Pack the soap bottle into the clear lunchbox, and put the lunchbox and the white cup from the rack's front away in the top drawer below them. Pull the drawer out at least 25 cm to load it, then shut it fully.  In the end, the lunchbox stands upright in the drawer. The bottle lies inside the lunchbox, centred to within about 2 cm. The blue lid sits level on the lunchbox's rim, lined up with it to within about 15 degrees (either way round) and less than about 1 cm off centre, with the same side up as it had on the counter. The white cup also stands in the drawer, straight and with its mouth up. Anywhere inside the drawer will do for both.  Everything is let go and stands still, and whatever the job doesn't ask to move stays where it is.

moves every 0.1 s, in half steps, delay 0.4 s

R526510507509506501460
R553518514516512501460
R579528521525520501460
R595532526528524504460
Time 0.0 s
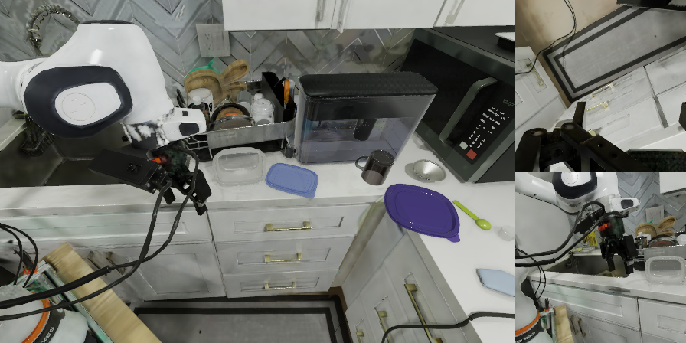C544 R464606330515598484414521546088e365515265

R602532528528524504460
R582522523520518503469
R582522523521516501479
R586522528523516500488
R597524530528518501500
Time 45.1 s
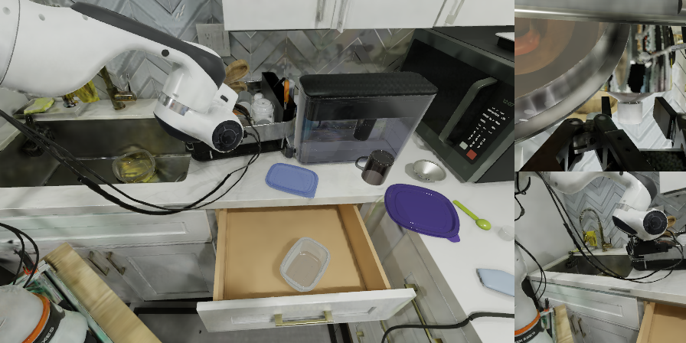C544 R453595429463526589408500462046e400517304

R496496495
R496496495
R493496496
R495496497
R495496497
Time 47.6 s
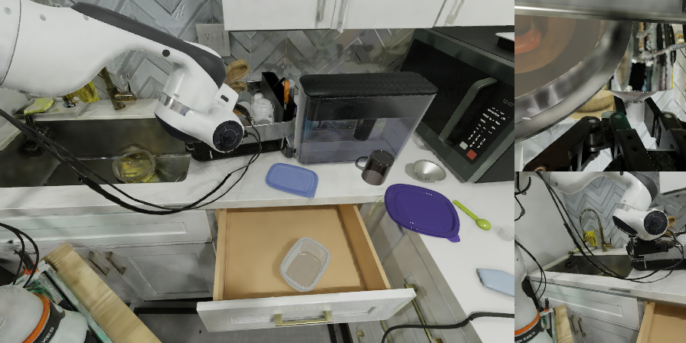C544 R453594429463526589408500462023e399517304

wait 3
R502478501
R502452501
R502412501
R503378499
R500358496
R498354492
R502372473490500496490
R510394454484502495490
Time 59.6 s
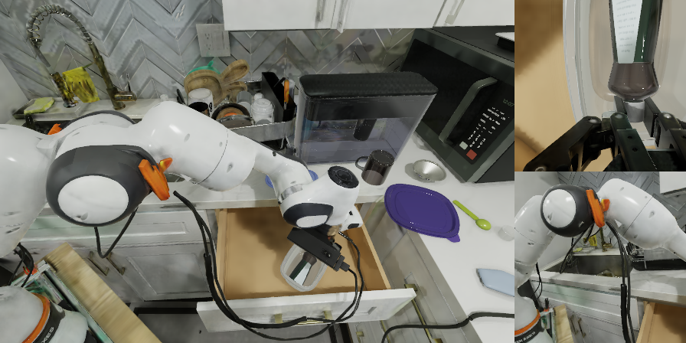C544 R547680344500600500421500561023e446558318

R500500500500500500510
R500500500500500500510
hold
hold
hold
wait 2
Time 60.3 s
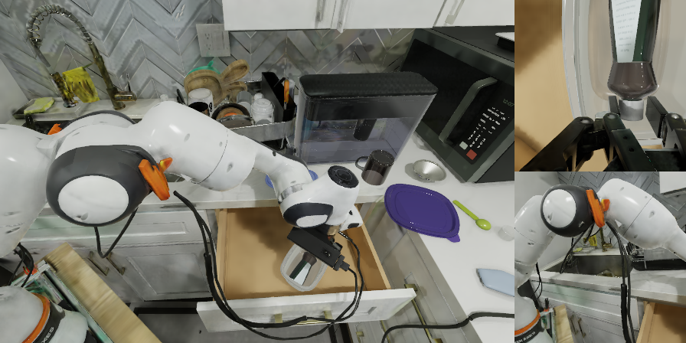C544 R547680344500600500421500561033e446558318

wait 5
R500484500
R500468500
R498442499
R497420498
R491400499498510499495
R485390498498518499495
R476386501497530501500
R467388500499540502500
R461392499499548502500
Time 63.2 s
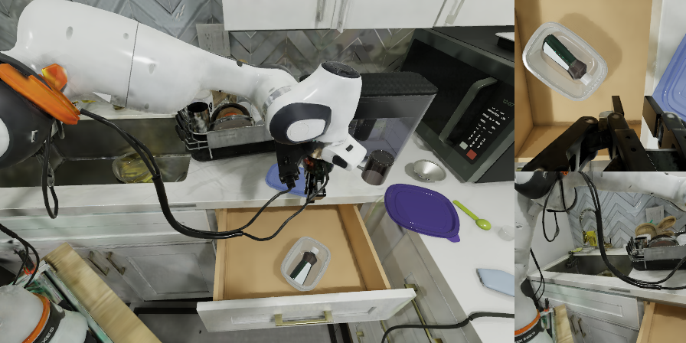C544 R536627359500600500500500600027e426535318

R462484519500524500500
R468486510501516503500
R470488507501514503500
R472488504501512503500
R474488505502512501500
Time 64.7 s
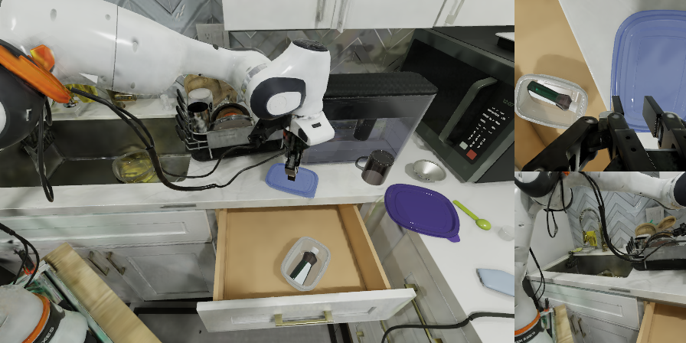C544 R527623374501600500534500594027e420533322

R484496495
R490498496
R497500498
hold
R504502500
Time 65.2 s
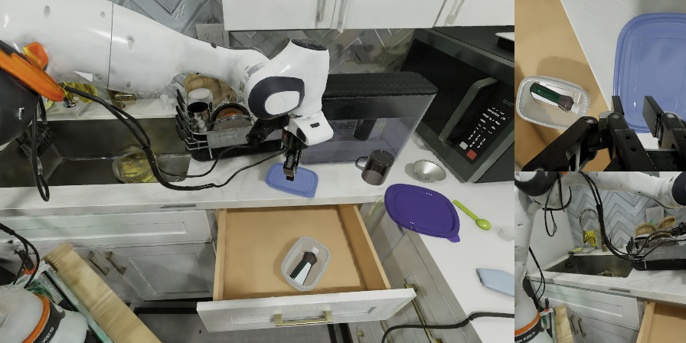C544 R526623373500600500535500594027e419532321

R506502501
R506502501
R508502503
R508502503
R507502504
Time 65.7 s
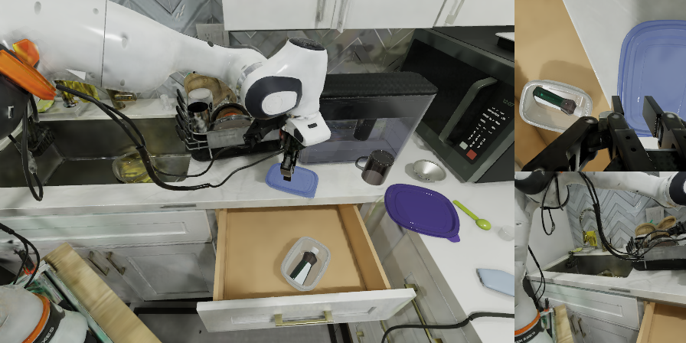C544 R524622372499600501535500594027e418530320

R505502503
R505502503
R503502502
R503502502
R504504500
R503522502
R502538504
R500556504
R497562505
R496558507
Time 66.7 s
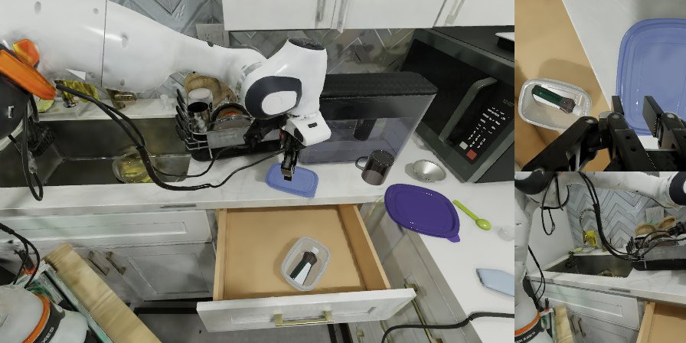C544 R525622372500600501535499594027e418531321

R495548508
R495536508
R494528510
R494522510505502503500
R494516510505502503500
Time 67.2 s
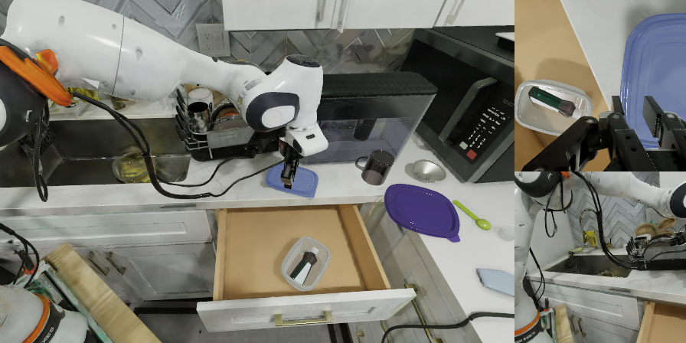C544 R525631372501600498535501594027e419533323

R494518510505502503500
R494520510507502504500
R494522510508502503500
R494516510508502503500
R493512512508502503500
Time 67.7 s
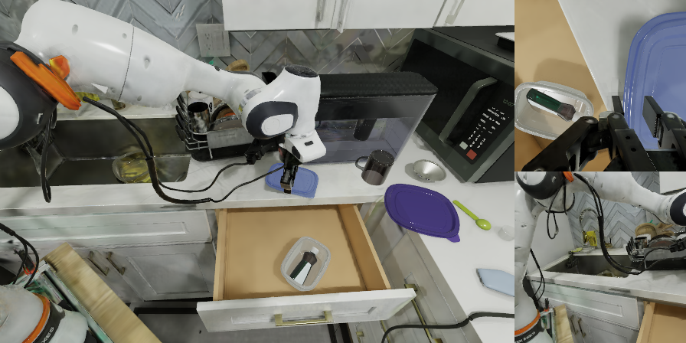C544 R526636372501600497535502594027e420534324

R493506512507502504500
R493504512507502504500
R493504512507502504500
R493504512507502504500
R495502508505500503500
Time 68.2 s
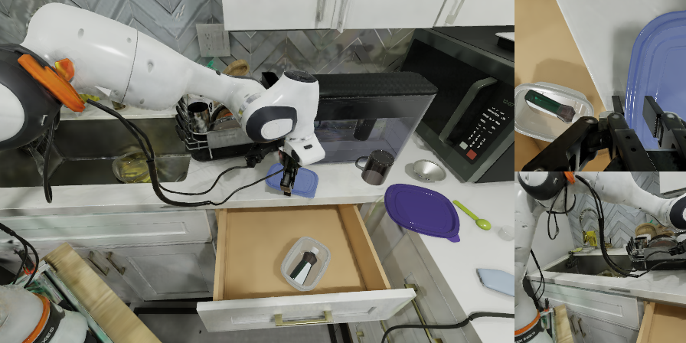C544 R526638372502600497535502594027e420535325

R495502504
hold
hold
hold
hold
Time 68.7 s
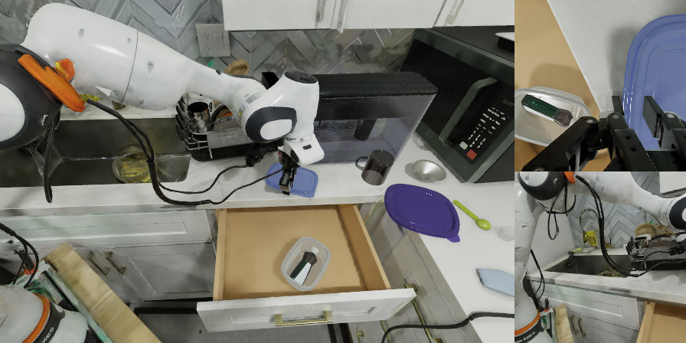C544 R525639373501600499536501593027e420535325

hold
hold
R498502499500500500473
R498502499500500500473
R498502499500500500477
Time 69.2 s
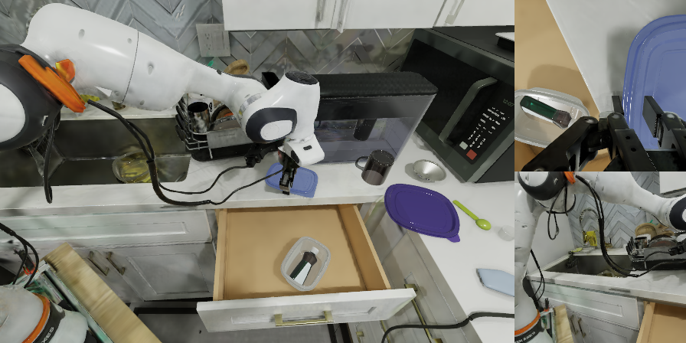C544 R525639373500600500535500594027e421535325

R498502496500500500486
R498502496500500500488
R498502496500500500488
R499502497500500500488
R499502497
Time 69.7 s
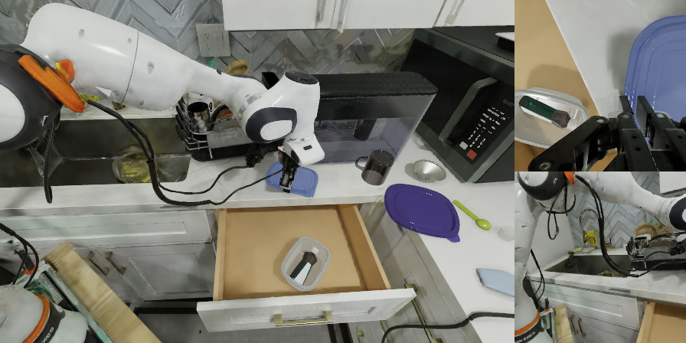C544 R525639374500600500535500594013e421535325

R499502497
R499502497
R499502497
R498486492
R498468487
R501454475500494500490
R506438468500486500490
R513440456500472500490
R517446447497462501490
R522460438497454501490
R523470437496448500490
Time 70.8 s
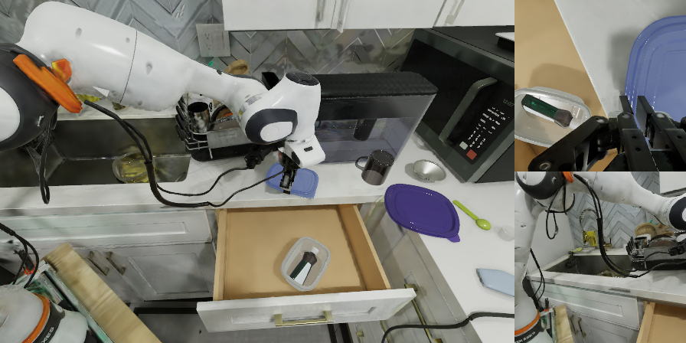C544 R525638372500600501534500594013e421534323

R525476438496444500490
R525478440496444500490
R525476440496444500490
R527476441497442498490
R527476441497442498490
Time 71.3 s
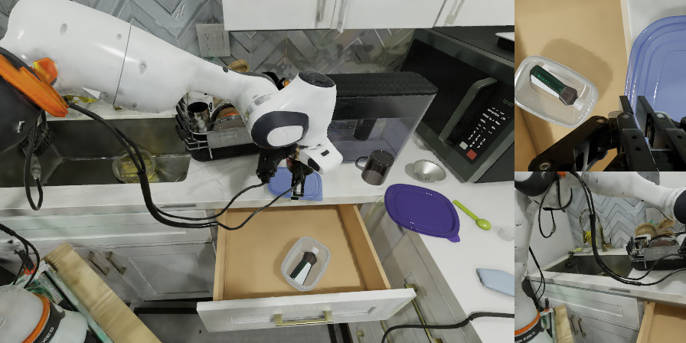C544 R529634362500600502510498600013e422532319

R527476441497442498490
R530474441497442498490
R530474441495442497490
R531474442494444499490
R531474446494446499490
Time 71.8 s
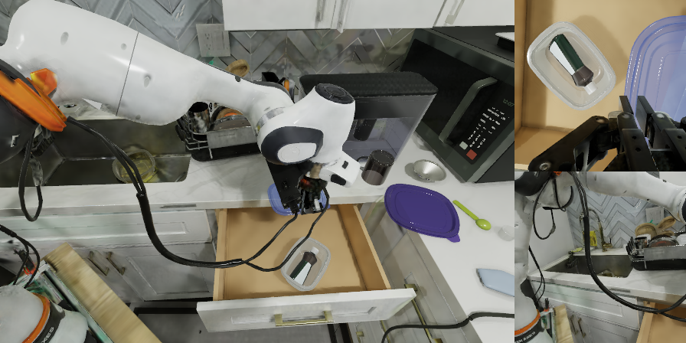C544 R534635350499600502474498597013e425532315

R526472462496460500490
R527472468496464500490
R527472472494468499490
R528474475494470499490
R528476477494474499490
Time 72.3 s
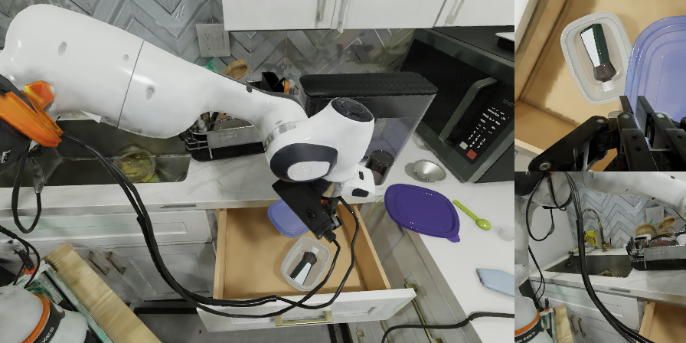C544 R538635339499600502443498582013e427532311

R524476484494480499490
R526476485494482499490
R526478485494484499490
R527478484494482499490
R529480480494482499490
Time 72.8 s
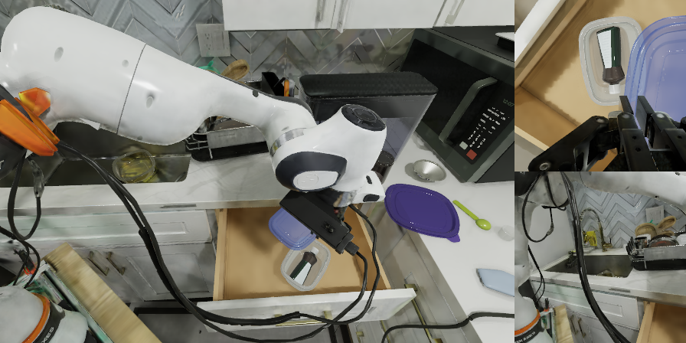C544 R540635333499600503429497571013e429532309

R527480484494486499490
R525480490493490500490
R522480495491494499490
R522480499491496499490
R522480499492498497490
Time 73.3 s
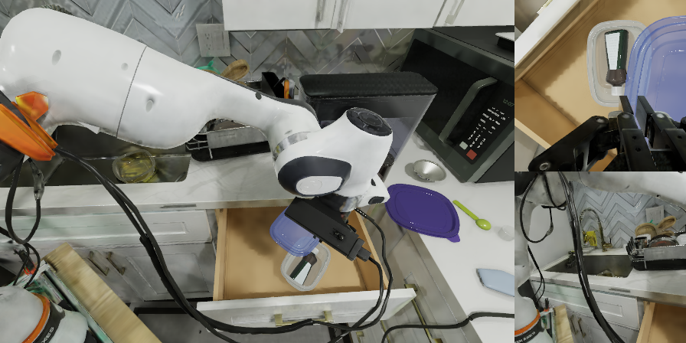C544 R541635331499600503423497564013e429532308

R522482499494498499490
R522482499
R521484501
R516488501
R509492501
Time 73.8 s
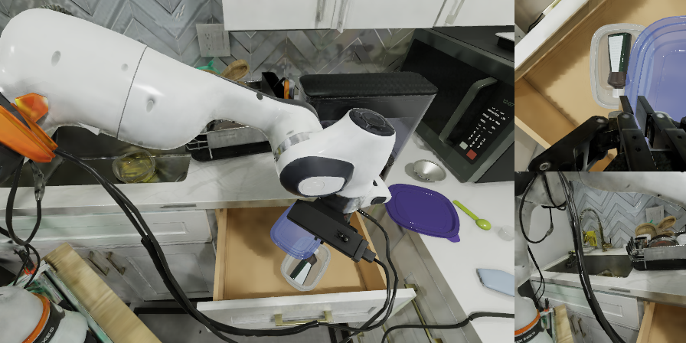C544 R541635330499600502421498561013e429532307

R503498499
hold
hold
hold
hold
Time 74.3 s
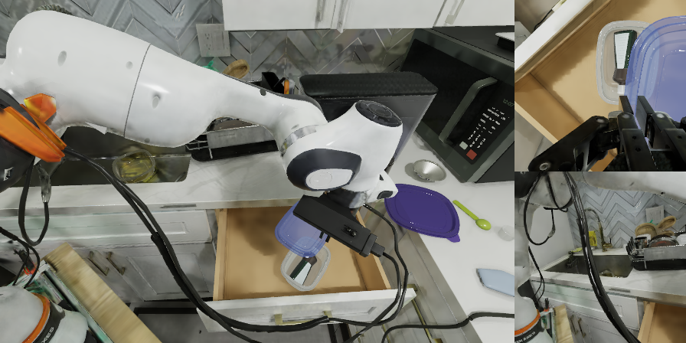C544 R544632330500600500420500560013e431534308

R510524492
R522548483500498500490
R530574481
R538592484
R541596490502494497490
R534600502505494496490
R527600510507494497490
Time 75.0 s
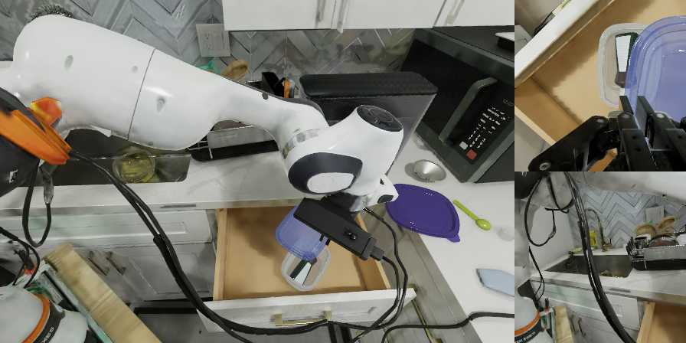C544 R544635328499600499421499561013e432535308

R521594515509494496490
R518566516509496496490
R517556515509496496490
R515548514508498495490
R514544516510498495490
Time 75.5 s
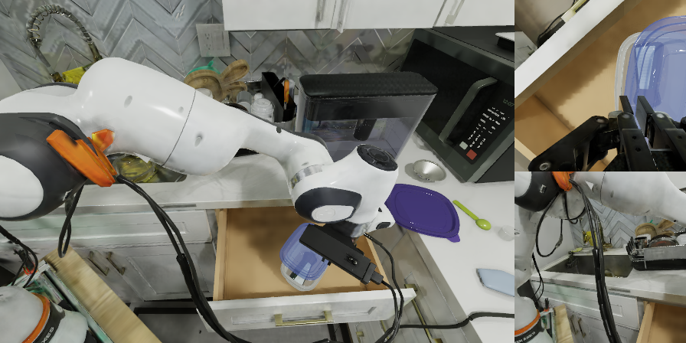C544 R548653324498600496420501561013e439543310

R514542516510498495490
R511538516509498496490
R510532514508496495490
R512526515508496495490
R512522515508498495490
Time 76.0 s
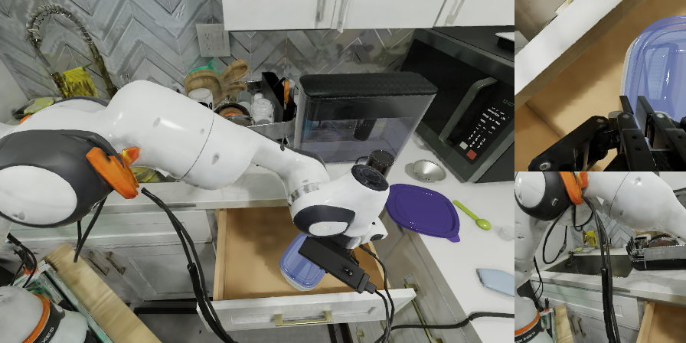C544 R548664324498600496420501560013e443548311

R512520515509498496490
R512522515509498496490
R512520515509498496490
R512514515509498496490
R512508515509498494490
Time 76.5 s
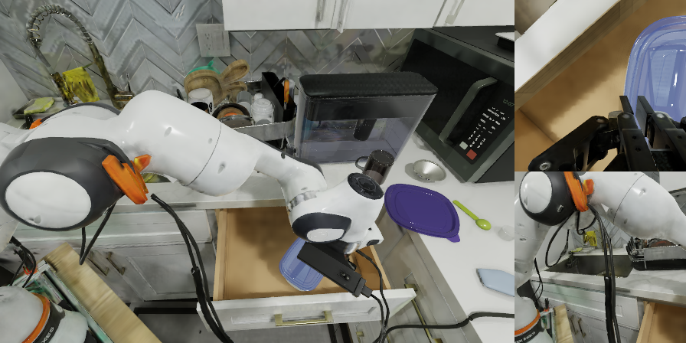C544 R548669324498600496420501560013e444551312

R512504515509498494490
R510502514509498496490
R508502514509498496490
R505502510507498497490
R504502505
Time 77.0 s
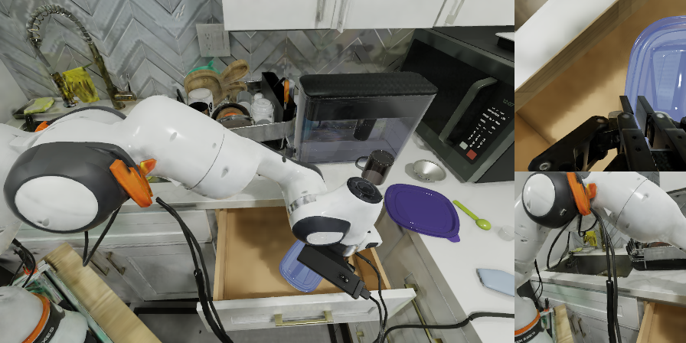C544 R549672324498600496420501560013e445552312

hold
hold
hold
hold
hold
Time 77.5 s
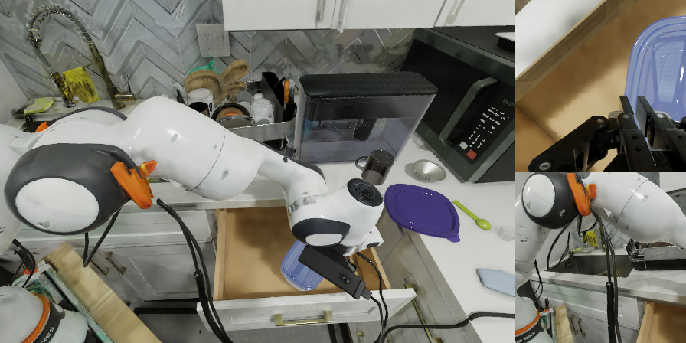C544 R550672326500600500420500559013e445553312

R498500499500500500514
R498500499500500500512
R498500499500500500511
hold
hold
hold
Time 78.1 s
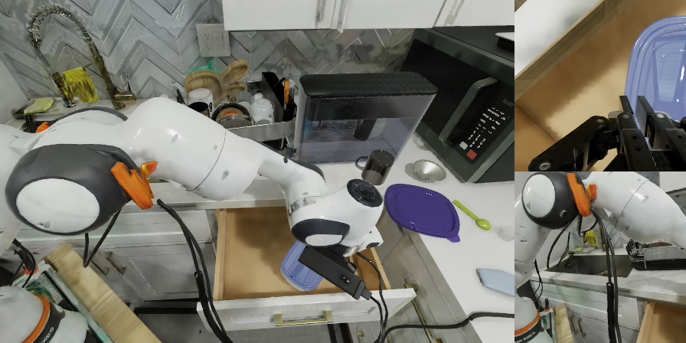C544 R550672326500600500419500559017e445553312

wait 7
R497482501
R497464501
R495434504
R490408505501502498500
R471382513504504498540
R452366520504506498540
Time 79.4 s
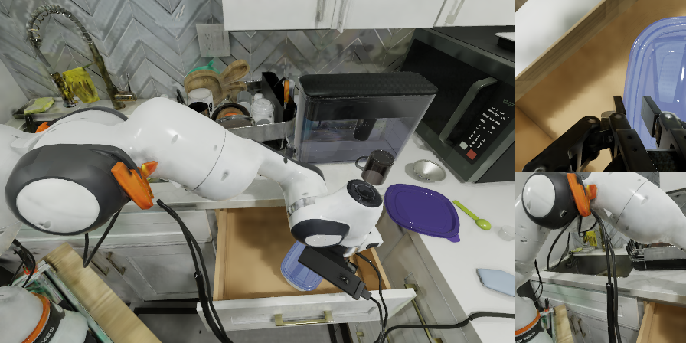C544 R550672326500600500419500559024e445552312

R433354529507508497540
R420348535508510495540
R410346536508512495540
R406348533509512494533
R406356538509514494524
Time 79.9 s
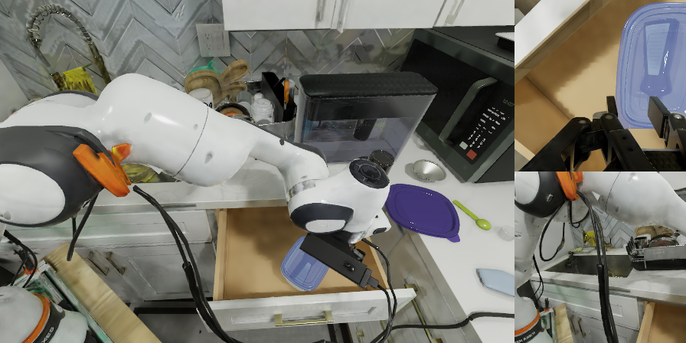C544 R552659328504600503420501559037e441546310

R408366542507514493515
R407386558505514492506
R409402575505514492500
R419426577505512492500
R430444574505510492500
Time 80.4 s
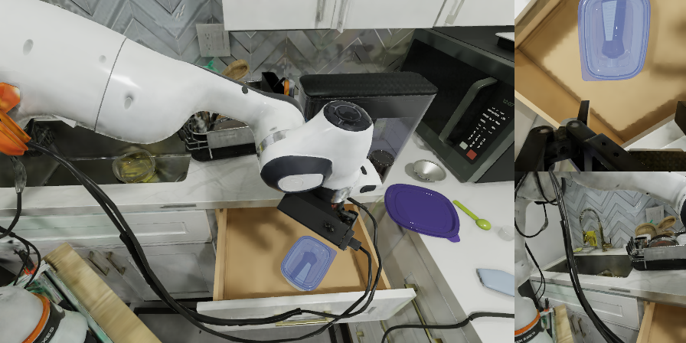C544 R542631339511599512423501563082e425528306

R440456566503510492500
R457470542500510493500
R460468541500510493500
R462466547501510494500
R458460556503510492500
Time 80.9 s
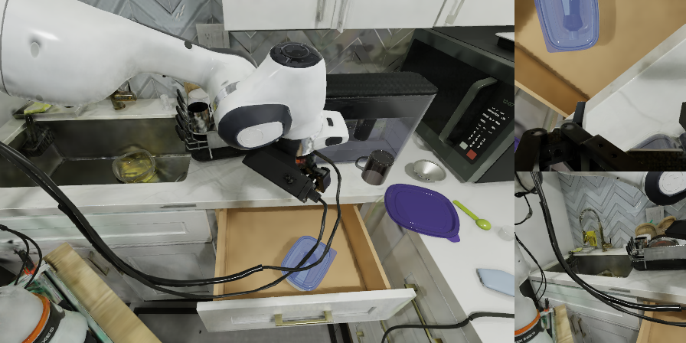C544 R527611356517597519426500568088e409519301

R463466545501508494500
R462464547501508494500
R460462548501510494500
R458458556503510492500
R464466546501508494500
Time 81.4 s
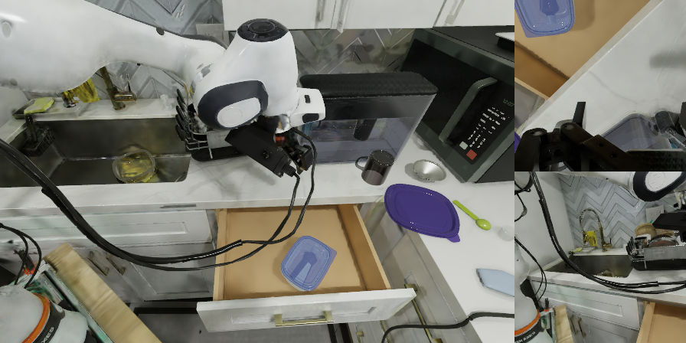C544 R520605368522595522429500570088e403517300

R463466548503508492500
R464464551503510492500
R460460557503510492500
R467466545501510494500
R466464547503510492500
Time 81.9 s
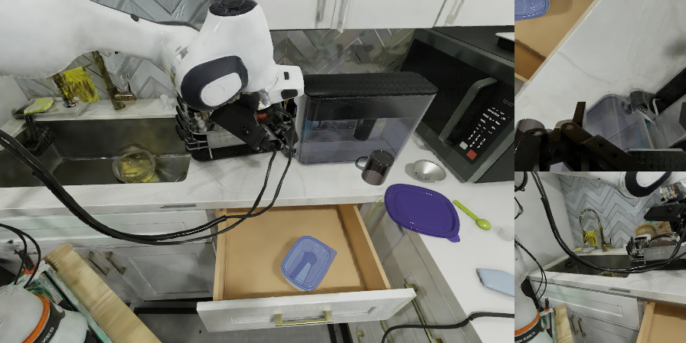C544 R514599379525593525431499572088e399515299

R468462551503510492500
R464460558504510490500
R470466548503508492500
R472466553503510492500
R474466557503510492500
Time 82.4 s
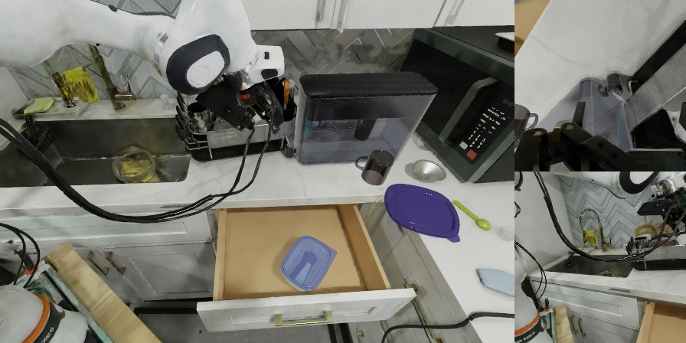C544 R507592391530591528433499574088e396514298

R474462569503510492500
R483470553501508494500
R495484561501508494500
R506500570499508494500
R512510578499508494500
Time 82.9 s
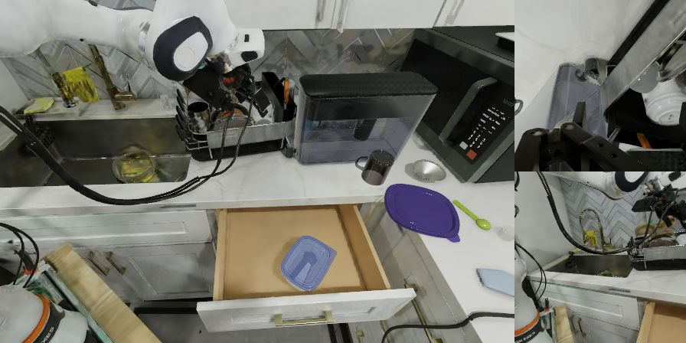C544 R500587401534589531435499576088e394514298

R521526591498508496500
R530536592498506496500
R537538584498506496500
R538536575498506496500
R533524556498506496500
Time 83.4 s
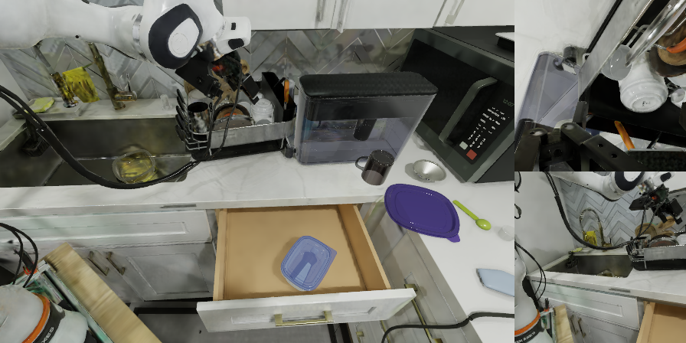C544 R495584414537587533436498577088e395515302

R531518548498506496500
R527512540496506495500
R523510538496506495500
R523510535496504495500
R520510532497504498500
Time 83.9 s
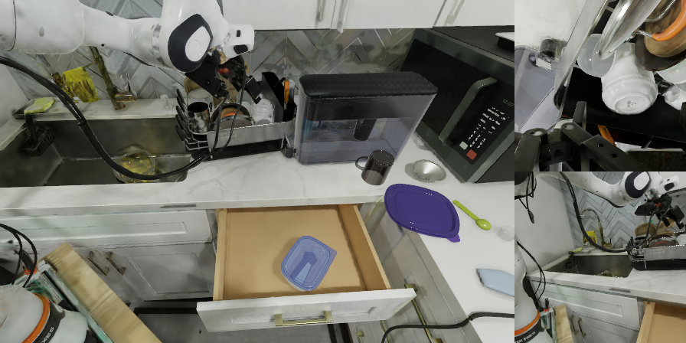C544 R497590426537587533437498578088e401519311

R521510530497504498500
R521510527497506498500
R520512529497506498500
R516510524497506498500
R514506518497504498500
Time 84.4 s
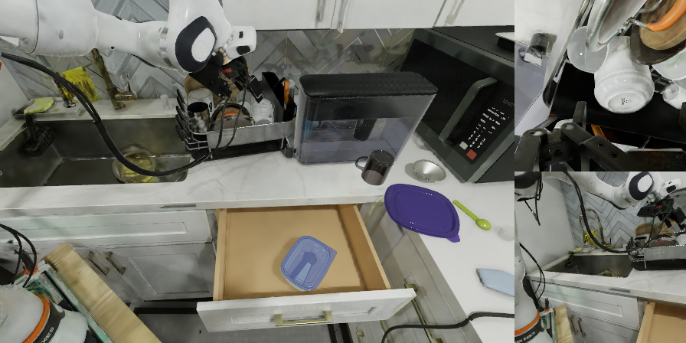C544 R498592431538587533437498578088e403521315

R515504514495504497500
R515500510495504497500
R514500508495504497500
R514502508495504497500
R510504506497504498500
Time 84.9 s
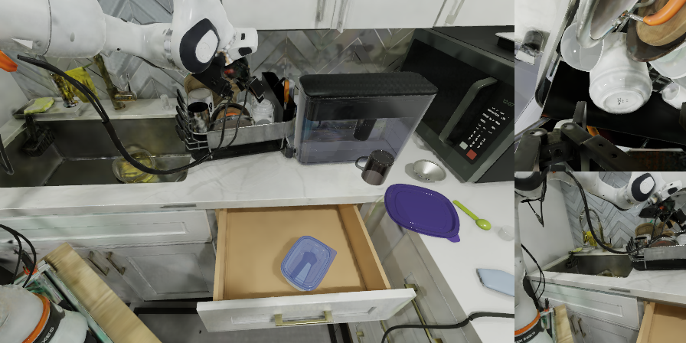C544 R499594433538587533437498578088e404523317

R508504503
R506502499
R504500498
R502498497
R499498497
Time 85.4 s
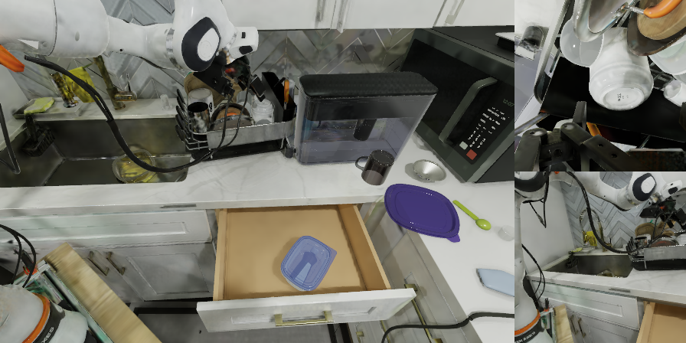C544 R500594435539586532438499578088e405523319

hold
hold
hold
hold
hold
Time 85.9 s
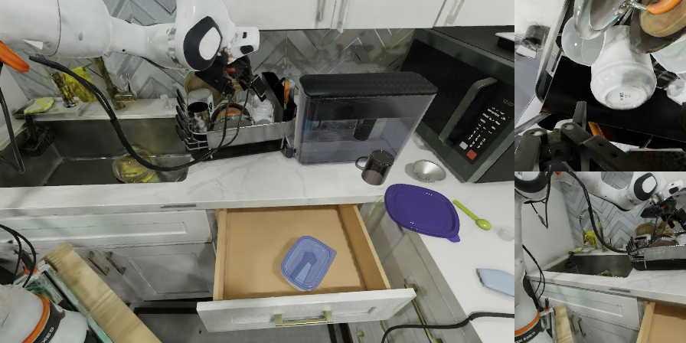C544 R501594435540586531439500579088e406524320

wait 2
R503514502
R509528508
R516542512
R521554520
R526554526
R530548528
R529540530
R530532528
R525520525
R523516524
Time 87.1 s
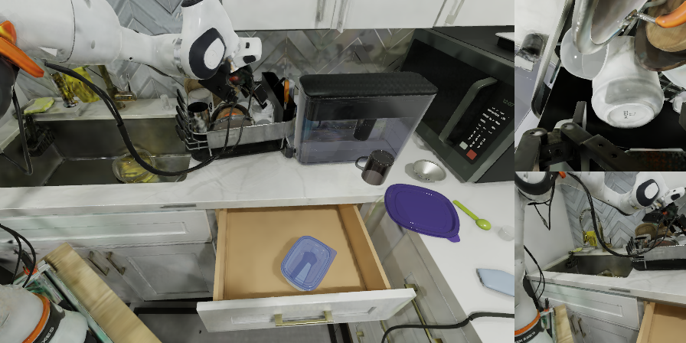C544 R502601435539588529439501579088e407526322

R521514520
R521514520
R519512519
R519512519
R521514520
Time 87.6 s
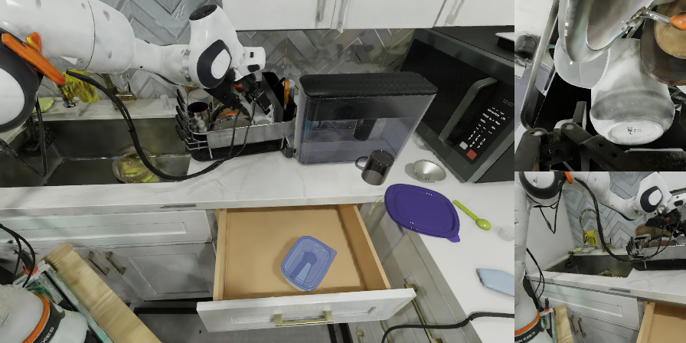C544 R505607437539588529439501579088e410529325

R520512517
R518508516
R515504514
R513500513
R513498513
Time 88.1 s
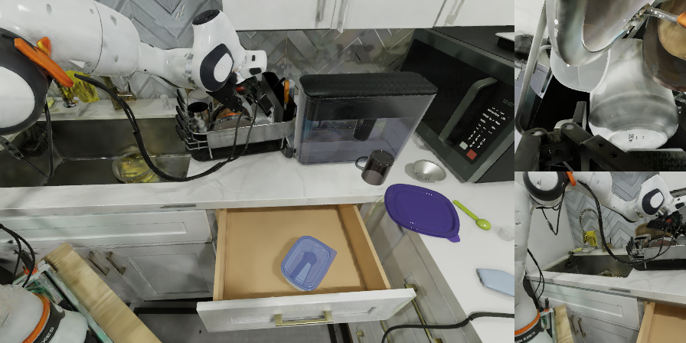C544 R506610439539588529439501579088e411531327

R513498513
R511500509
R507502507
R501502506
R498502503
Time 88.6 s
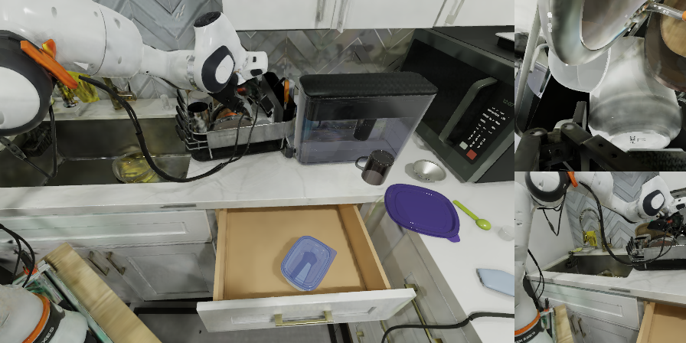C544 R507611439539587529439501579088e411532328

R496500502
R496498502
R497498501
hold
hold
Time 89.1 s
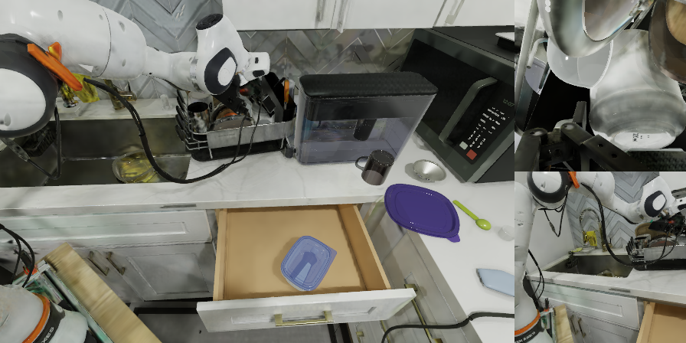C544 R509611440540586530439500579088e412532328

hold
R498500499497500501460
R498500499499500502460
R498500499499500502460
R497500498499500502460
